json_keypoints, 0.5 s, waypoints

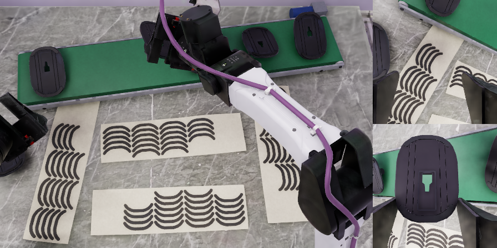R 473 37 172, 71 45 -54, 18 -86 -48, 79. L 280 318 156, 77 12 -63, 45 -80 39, 85. Camera 2 -5 863, 39 -1 -92, 3 -100 2
{"right": {"points": [387.5, -17.0, 236.7, 464.3, 79.6, 196.3, 482.0, -5.6, 148.4]}, "left": {"points": [187.7, 302.9, 231.6, 303.3, 275.3, 176.5, 255.9, 360.0, 135.3]}}

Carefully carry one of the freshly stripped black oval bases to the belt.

{"right": {"points": [417.2, 19.7, 223.8, 484.4, 96.5, 147.5, 513.9, 16.6, 140.9]}, "left": {"points": [151.3, 332.7, 189.7, 260.1, 334.1, 116.5, 204.0, 423.9, 111.5]}}
